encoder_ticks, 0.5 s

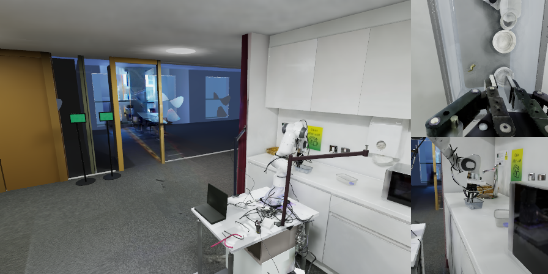R joints -16 15 38 -119 -8 123 -68, 501 193 34, -15 -2 -99, -99 -7 15, 18. Camera -1462 -1264 862, 47 85 -22, 87 -49 0
1863,2223,2480,697,1959,3448,1270,18

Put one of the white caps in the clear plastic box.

1866,2241,2477,689,1946,3470,1278,18
